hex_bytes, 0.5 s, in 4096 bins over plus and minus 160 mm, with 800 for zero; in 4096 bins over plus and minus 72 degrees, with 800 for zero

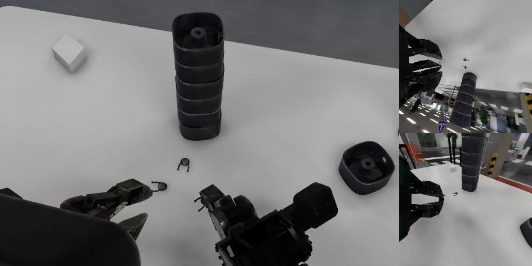R 15 878 463, -30 68 67, 39 73 -56, 10. L -83 837 436, 55 59 59, 21 -78 59, 37. Camera 951, 0 83 56, 100 0 0

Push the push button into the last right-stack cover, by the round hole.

6EF7B97C78C486AAF6FFF7607C39767EE8127A6A30
